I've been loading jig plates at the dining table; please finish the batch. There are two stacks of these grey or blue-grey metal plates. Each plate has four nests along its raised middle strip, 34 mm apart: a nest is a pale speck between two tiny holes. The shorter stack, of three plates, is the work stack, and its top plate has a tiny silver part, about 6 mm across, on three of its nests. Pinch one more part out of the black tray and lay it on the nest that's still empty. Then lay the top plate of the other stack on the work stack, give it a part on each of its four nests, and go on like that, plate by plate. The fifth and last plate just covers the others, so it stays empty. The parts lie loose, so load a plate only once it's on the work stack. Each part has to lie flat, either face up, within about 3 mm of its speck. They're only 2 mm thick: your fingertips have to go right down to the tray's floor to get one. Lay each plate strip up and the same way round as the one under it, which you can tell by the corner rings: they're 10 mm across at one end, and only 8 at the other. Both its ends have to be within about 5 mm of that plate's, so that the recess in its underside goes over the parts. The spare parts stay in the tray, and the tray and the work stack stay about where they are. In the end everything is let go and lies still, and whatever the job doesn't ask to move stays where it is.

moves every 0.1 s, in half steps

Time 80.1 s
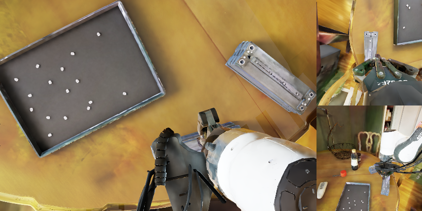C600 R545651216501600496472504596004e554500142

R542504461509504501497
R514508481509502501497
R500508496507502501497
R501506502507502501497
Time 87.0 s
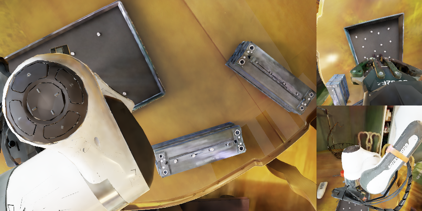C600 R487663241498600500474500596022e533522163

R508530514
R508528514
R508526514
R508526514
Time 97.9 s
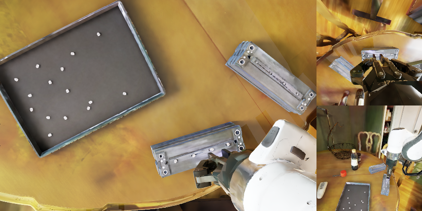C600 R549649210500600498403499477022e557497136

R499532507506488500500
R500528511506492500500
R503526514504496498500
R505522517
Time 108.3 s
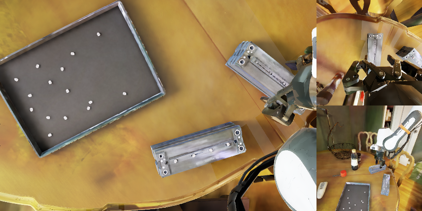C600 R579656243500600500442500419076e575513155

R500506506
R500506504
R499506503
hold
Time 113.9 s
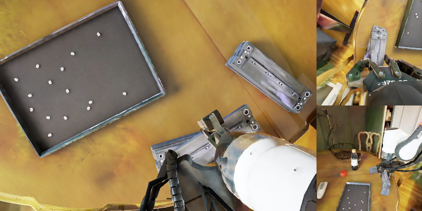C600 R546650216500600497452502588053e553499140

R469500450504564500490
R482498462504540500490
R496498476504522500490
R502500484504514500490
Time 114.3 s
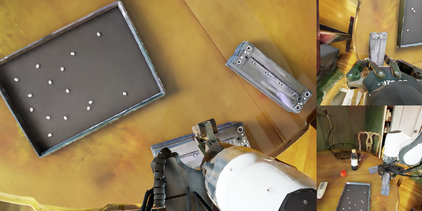C600 R543652212501600498469502595054e552499140

R503504486504510500490
R499510487503508501490
R497512488503506501490
R497510488503506501490
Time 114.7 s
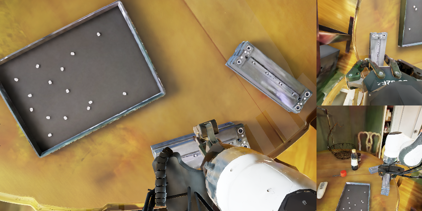C600 R544654212500600498470502595054e552499141

R498506490503506501490
R499502492504506500490
R499498492504506500490
R497496493504506500490
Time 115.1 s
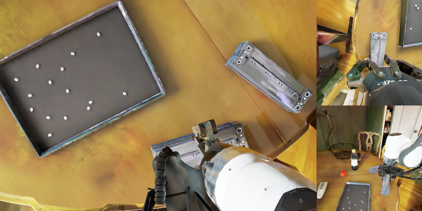C600 R544655212500600498470502596054e552500142

R499494492503506501490
R499494492503506501490
R499494492503506501490
R498494490
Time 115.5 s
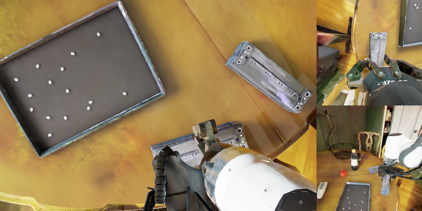C600 R544655212500600499472501596054e552500142

R498494490
R499492492
R499492492
R500492494
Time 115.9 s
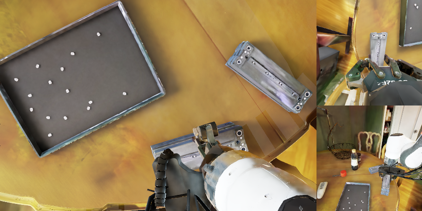C600 R544655211500600499473501596054e552499141

R499492498
R498494501
R499496503
hold
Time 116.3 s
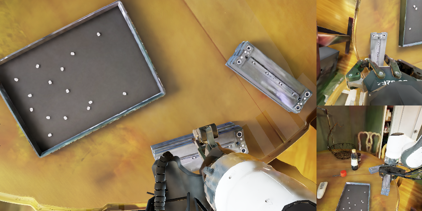C600 R543654210500600500473500596054e552499140

hold
hold
hold
hold
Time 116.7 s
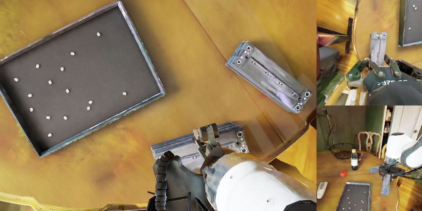C600 R544654210500600500473500596054e552499140

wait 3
R502502499
R504502500
R503502501
R503504501
R501504502
R501504502
R501504502
R501504502
R501504502
R501504502
R501504502
R502504504
R502502504
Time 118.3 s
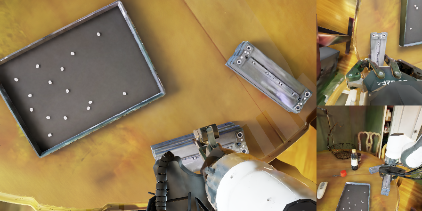C600 R544655210500600499473501596054e552499140

R502500504
R500500506
R500500504
hold
hold
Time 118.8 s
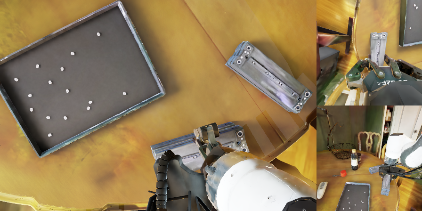C600 R544655211500600499473501596054e552499141

hold
hold
R500500500500500500515
R500500500500500500515
R500500500500500500515
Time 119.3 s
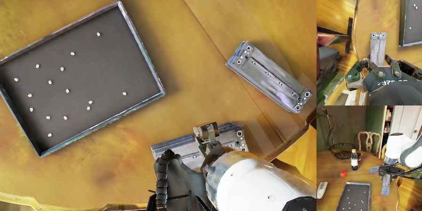C600 R544655211500600499473501596065e552499141

R500500500500500500507
hold
R500502496
R500502496
R500502496
R500502496
R500502496
R500502496
R500492496
R500482496
R501462497
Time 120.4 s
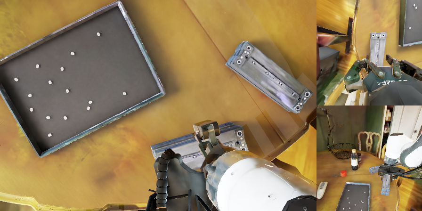C600 R544654211499600499473501596068e552499140

R501444497
R460438508
R418438516
R377456522
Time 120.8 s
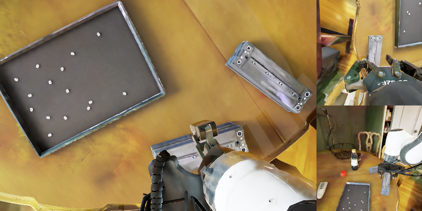C600 R539648212499600499472501596068e551497137

R354474528
R346492531499502498460
R349508534499504498460
R354524540499504498460
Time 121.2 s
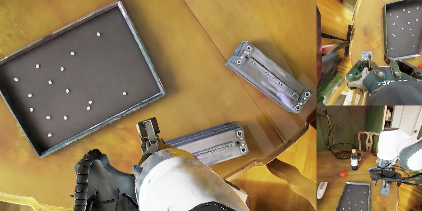C600 R516646215498600499471500596049e545498138

R358536543500504496468
R360546544500504496479
R360554544500504496489
R371572544
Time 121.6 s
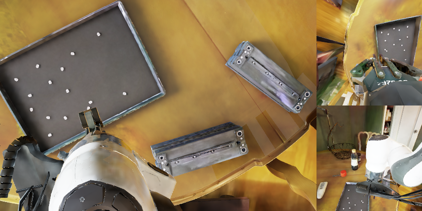C600 R496651218499600499471500596022e538504146

R381590542
R419584540
R451572539
R477552538
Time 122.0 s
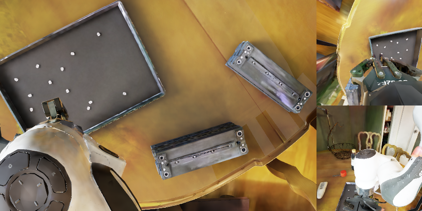C600 R484662221499600497471502596022e531513154

R487534536504504498500
R489522531506504498500
R486516525506504498500
R487512521506502498500
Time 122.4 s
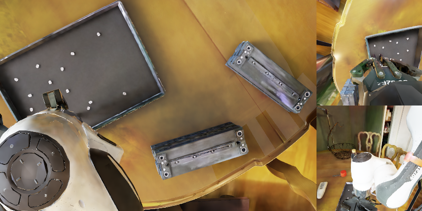C600 R484665224499600497471503596022e530517157

R488512518506502498500
R490510517506502498500
R491510515506502498500
R491508515506504498500
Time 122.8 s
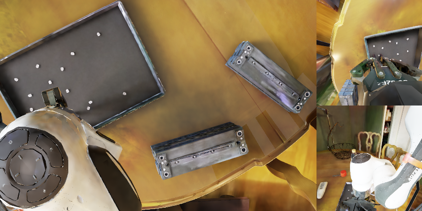C600 R484666224499600497471503596022e529518158

R491506515506504498500
R490504513506504498500
R490504513506502498500
R491504510
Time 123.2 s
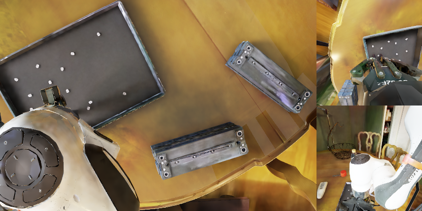C600 R483666225500600498472501596022e529518158

R494504507
R498504505
hold
hold
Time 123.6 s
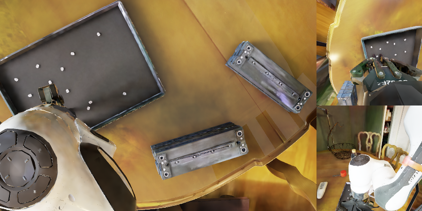C600 R482666226500600500472500596022e528519159

hold
hold
hold
R501500497498500501478
R501500497498500501478
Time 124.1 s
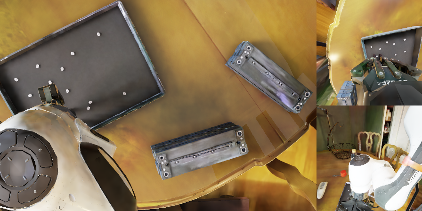C600 R482666226500600500472500596013e528519159

R501502497498500501482
R501502497498500501493
hold
hold
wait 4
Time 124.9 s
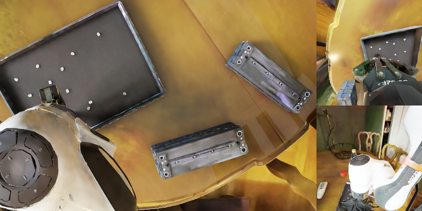C600 R482666226500600500472500596005e528519159

hold
hold
hold
hold
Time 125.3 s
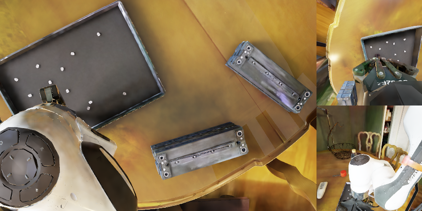C600 R482666226500600500473500596005e529519159

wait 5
R501492497
R501486497
R501472497
R501456497
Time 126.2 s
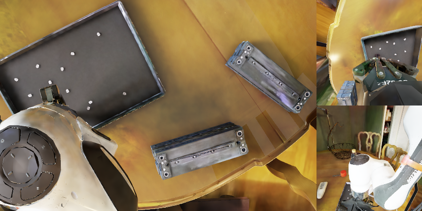C600 R482666226500600499473501596005e529518159

R534432484
R567408473
R604398458
R629398441
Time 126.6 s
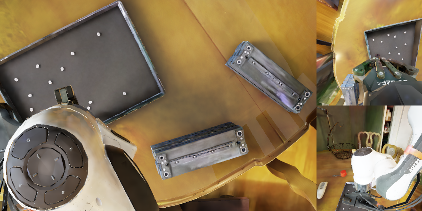C600 R491660225500600497473502596005e534513155

R642404429
R641412423
R639420422506500500496
R638428424507498501496
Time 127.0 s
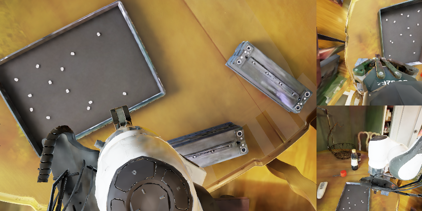C600 R512652217501600495473505596005e543503146

R635442428509498501496
R635454429509498501496
R595474448509500501496
R553490465509500501496
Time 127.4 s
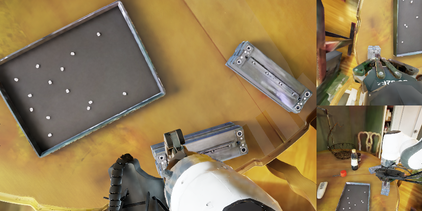C600 R531650209501600495473505596005e548498137

R517498482509500501496
R500500494509498501496
R496500500509498501496
R497500503509498501496
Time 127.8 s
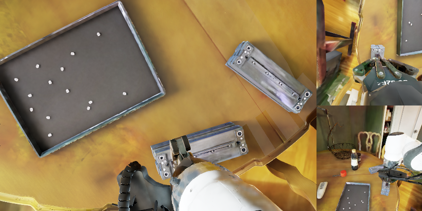C600 R532652207500600496473504596005e549497137

R497498503507498501496
R497496503506498500496
R498494505506498500496
R498494505506500500496
R498494505506500500496
R498494505506500500496
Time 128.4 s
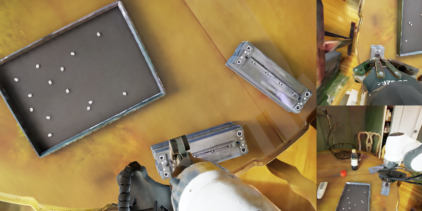C600 R532652207500600497473503596005e549498138

R499494503506500500496
R500494500
R499494498
R499494498
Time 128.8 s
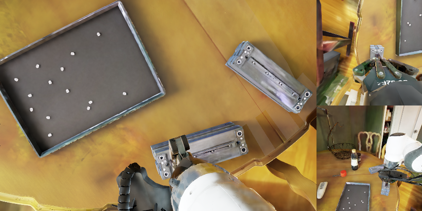C600 R532652207499600499473501596005e549498137

R499494498
R499494498
R499492498
R499490498
R499490498502500499518
R501490497502500499518
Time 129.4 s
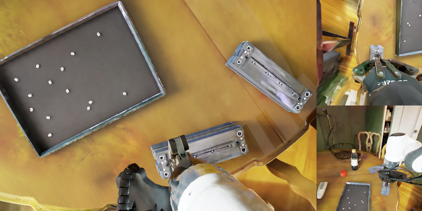C600 R531652207499600499472501596011e549498137

R501490497502500499516
R504490498501500497506
R504490498
R502490499
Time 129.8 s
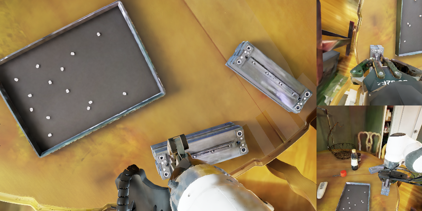C600 R531652207500600499472500596022e549497137

R501490497
R501492497
R502494495
R503498497
